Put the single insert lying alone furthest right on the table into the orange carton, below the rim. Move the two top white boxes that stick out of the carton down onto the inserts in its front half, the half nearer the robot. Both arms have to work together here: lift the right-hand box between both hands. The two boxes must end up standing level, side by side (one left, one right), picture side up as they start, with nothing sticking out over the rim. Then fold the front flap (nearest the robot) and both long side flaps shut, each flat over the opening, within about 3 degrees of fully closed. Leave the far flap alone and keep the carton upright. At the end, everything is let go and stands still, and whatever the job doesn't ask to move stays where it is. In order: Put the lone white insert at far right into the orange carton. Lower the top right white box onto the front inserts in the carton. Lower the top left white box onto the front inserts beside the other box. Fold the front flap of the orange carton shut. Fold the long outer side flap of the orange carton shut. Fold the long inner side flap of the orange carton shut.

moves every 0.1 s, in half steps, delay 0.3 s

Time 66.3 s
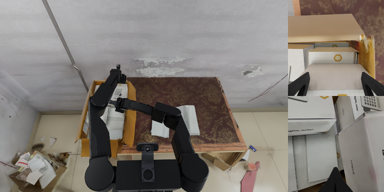C557 R451771407454581536519469593000e548723369 L453761455501595531600500498075e439692367

R501500520 L511502524514502499500
R501502514 L505502524508502500500
R500502506 L500498521
R502502504 L504498514501498501500
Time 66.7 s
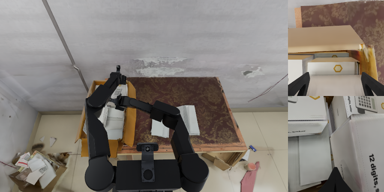C557 R451771412454581537520468593000e547722369 L454763458502590544600500495075e436694367

R503502506 L505498510499498501500
R505500507 L504498504499498501500
R506500508 L504498496497500500500
R508500510 L505498488494500500500
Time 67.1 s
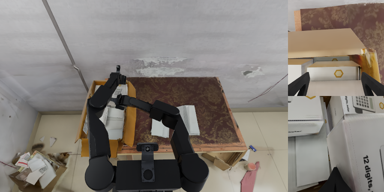C557 R451772413454581537519468593000e546721369 L454765460502590544600499496075e437695367

R508500510 L507496490
R508500512 L508498488
R509500514 L508500485494502500500
R509500514 L509500487494502500500
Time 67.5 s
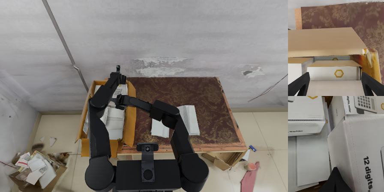C557 R451772413454581536518469593000e546721369 L453765460501591542600500497075e438696367

R511500515 L510500492
R511500515 L511500494
R512500516 L511500494
R511500515 L511500494
